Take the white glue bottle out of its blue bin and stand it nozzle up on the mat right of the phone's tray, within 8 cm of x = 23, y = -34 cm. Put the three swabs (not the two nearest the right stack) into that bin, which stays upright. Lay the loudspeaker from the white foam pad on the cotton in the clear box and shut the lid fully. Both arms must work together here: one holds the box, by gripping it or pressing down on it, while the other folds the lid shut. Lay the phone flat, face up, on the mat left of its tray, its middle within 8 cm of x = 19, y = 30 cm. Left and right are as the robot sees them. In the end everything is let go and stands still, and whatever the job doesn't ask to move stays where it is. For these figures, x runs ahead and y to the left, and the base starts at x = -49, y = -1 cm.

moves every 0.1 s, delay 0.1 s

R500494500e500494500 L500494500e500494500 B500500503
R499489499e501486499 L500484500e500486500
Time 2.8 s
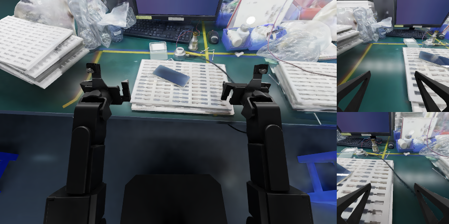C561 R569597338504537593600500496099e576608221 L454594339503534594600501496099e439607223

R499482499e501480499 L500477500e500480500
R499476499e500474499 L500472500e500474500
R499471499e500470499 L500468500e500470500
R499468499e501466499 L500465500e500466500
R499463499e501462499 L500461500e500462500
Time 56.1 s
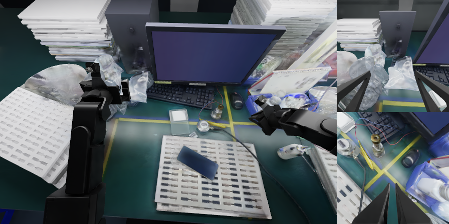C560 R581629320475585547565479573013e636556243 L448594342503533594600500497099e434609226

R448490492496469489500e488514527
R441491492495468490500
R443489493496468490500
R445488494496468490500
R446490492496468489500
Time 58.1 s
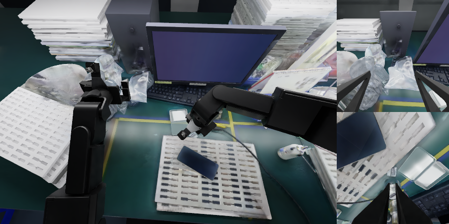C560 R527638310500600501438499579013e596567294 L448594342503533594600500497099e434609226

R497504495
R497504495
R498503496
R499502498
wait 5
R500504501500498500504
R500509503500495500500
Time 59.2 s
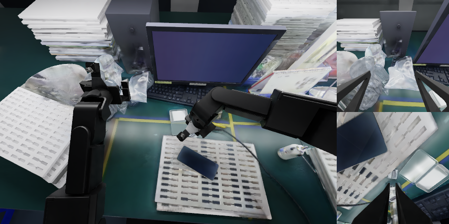C560 R527640309500600500437500578013e595569293 L448594342503533594600500497099e434609226

R500513502500497500500
R500514501500499500500
R501513499
R501509499
R500504500
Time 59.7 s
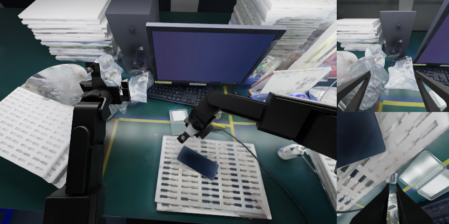C560 R526646310499600500434499575015e593571293 L448594342503533594600500497099e434609226

hold
hold
hold
R500503500
R500506500
R501507499
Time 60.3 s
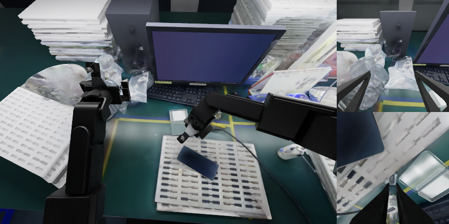C560 R526647310499600500434499575015e592571293 L448594342503533594600500497099e434609226

R501507498
R501507499
R500507499
R500504499
R500502498
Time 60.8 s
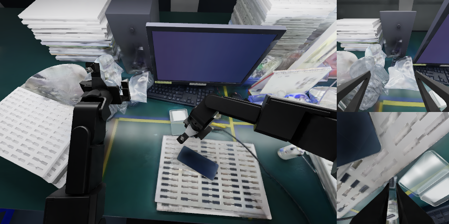C560 R526650310499600501435499576015e592572292 L448594342503533594600500497099e434609226

hold
R501501498
R501501498
hold
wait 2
R501501499500500500491
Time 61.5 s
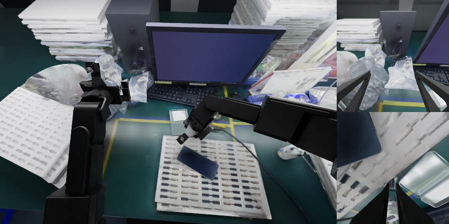C560 R526650310499600500435499576015e591572292 L448594342503533594600500497099e434609226

R501502499500500500491
R501502500500500500495
R502501499
R502501499
R502501500
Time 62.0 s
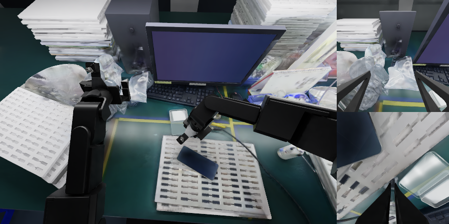C560 R526650310498600500434499576007e591572293 L448594342503533594600500497099e434609226

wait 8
R503496504
R504491509
R503477511
R500464512
R495463517503502502500
R493469517503504502500
R493479514502514502500
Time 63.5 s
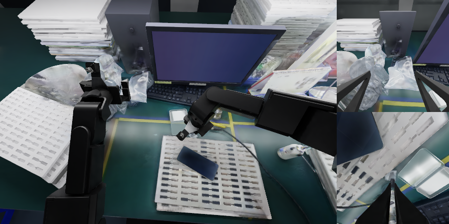C560 R526643311502600498436503577007e592570295 L448594342503533594600500497099e434609226

R493484514503521502500
R493488513502528501500
R493491511500533501500
R491495508499534502500e501505495
R488494510500534502500e498504498
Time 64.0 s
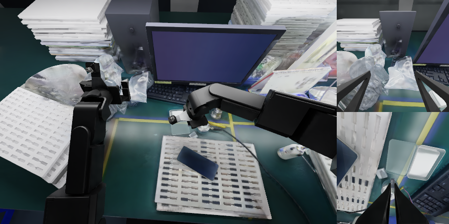C560 R522639318501600499489502599007e592572293 L448594342503533594600500497099e434609226

R489492513501532500500
R483493509500532502500
R478493506500533504500
R479493509501533504500e487506502
R482492511501533503500e486501506
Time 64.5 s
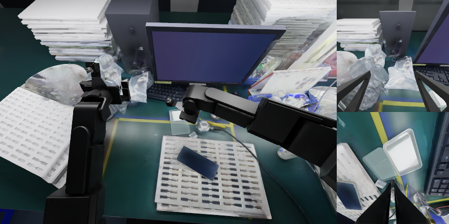C560 R519640324502600498553501585007e587578290 L448594342503533594600500497099e434609226

R485490512501531501500
R481489515502533502500
R481493514501534503500e477505505
R486499509499533502500e479502507
R492497510500531500500
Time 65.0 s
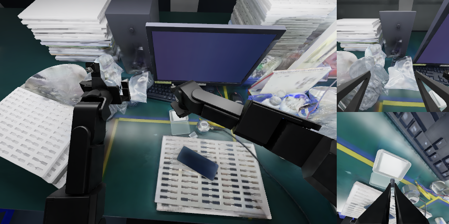C560 R514640328501600496593500537007e579581291 L448594342503533594600500497099e434609226

R491494511501524501500
R490494509501518502500
R493506507500511501500e489494509
R492516507499503501500e490493510
R498513509
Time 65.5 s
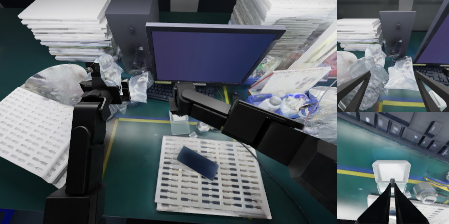C560 R511644330500600496599501510007e572582292 L448594342503533594600500497099e434609226

R497505511
R497502508
R497503506e499493507
R496499504500502503500e499492508
R500494507
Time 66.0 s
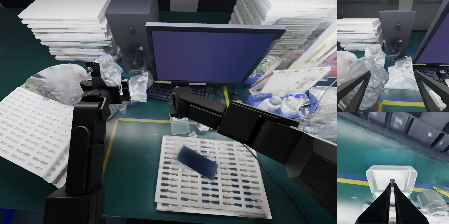C560 R510649331500600496599500510007e570582293 L448594342503533594600500497099e434609226

R500494505
R499494505
R500494505
R500494505
R500495505
R499495504
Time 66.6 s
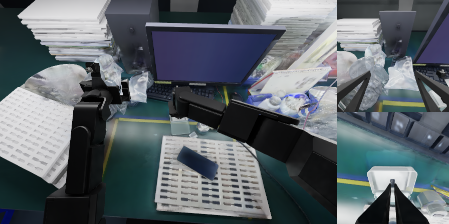C560 R510649332500600496600501510007e569581294 L448594342503533594600500497099e434609226

R499496503
R499497502
R498498501
R499498501
hold
R500497500500499500540 L503502498502503502461
R500495500500499500540 L505504496503506505461
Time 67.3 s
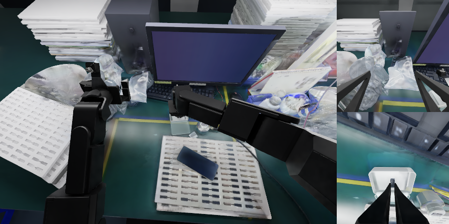C560 R510648332500600497600501510013e569580295 L448593342503532595600501496092e432608225

R500489502501500500540 L507513489504512511476
R500484502501500500540 L510518485506517515500
R500486505497499500540e501480516 L511527482506520519500
R501491506492499499534e496476520 L514529482509523522500
R506495513493499496518 L514530482509524523500
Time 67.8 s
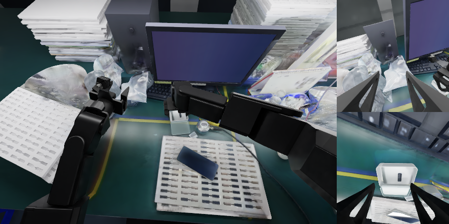C560 R508643332498600491599503510087e569576298 L455596337525518595592526471059e419603220

R506502511491502496507 L514531483508524522500
R500506505490502498500 L514529484508524522500
R497505506491501498500e481483514 L513528485508524522500
R500506506494501498500e485483513 L510522490507520518500
R506507512501499496500 L507516495507516515500
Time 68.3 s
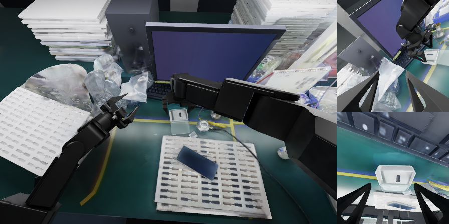C560 R509643336500597475600502509099e564569304 L465608327560517578551567446059e400593222

R503510504 L513519493507517515500
R501512499 L517524489507518516500
R498512497e491497502 L520527489509521518500
R499513496e491496503 L522529488510523520500
R503510500 L522529492511524522500
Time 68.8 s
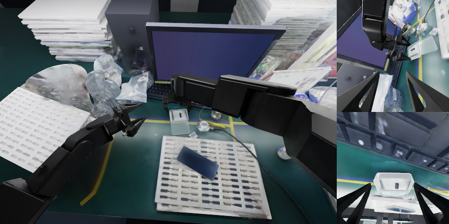C560 R509648336500597474600502509099e561567306 L476618321579526555507586450059e395589234

R501506504 L522527494511525522500
R499505502 L521526496511524521500
R498503500 L520525497511524521500
R499502499 L516524497508520518500
R499502498e496494504 L514519500507517514500
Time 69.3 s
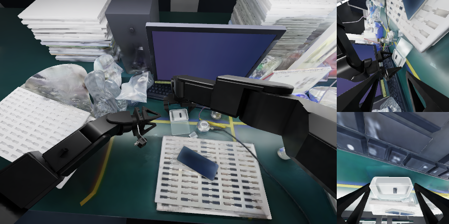C560 R510649338501597475600501509099e560566307 L487628318584546529460588476059e395586250

R499502498e496493504 L514519500504511509500
R501499502 L517518501502505504500
R499499502 L520521501
L520525503
L517523506
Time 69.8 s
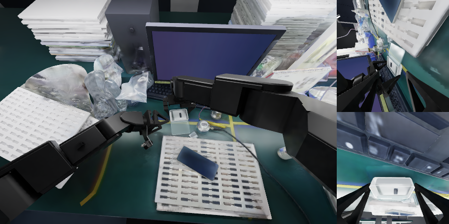C560 R510650338502597475600501510099e559565307 L494637317582554520448584488059e400586259

L513520506
L506512504
Re499494503 L502506503
Re499495503 L501501502
R502499502 L501501502
